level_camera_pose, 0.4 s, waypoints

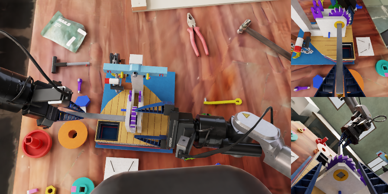R -17 630 170, -100 1 8, 5 -77 64, 83. L -186 630 197, 71 71 -6, -8 -1 -100, 14. Camera 775, 0 93 37, 100 0 0
R496658292400501508505423564083 L454658299571571494492499400014

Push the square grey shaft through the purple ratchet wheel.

R498657292400500508505423564084 L456657299571570494492499400000
